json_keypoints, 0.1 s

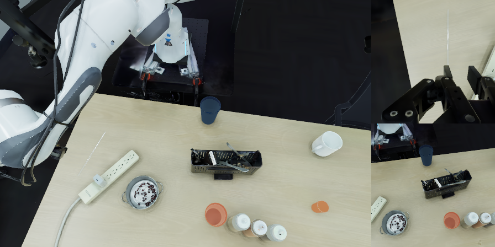R 598 -279 200, -34 8 -94, 27 96 -2, 28. Camera 817 164 893, -46 -5 -89, -11 99 0
{"arm": {"points": [639.0, -288.4, 312.5, 591.2, -302.6, 200.7, 604.0, -256.1, 199.7]}}

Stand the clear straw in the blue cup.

{"arm": {"points": [638.0, -288.6, 300.3, 591.1, -301.8, 187.9, 604.1, -254.7, 187.6]}}
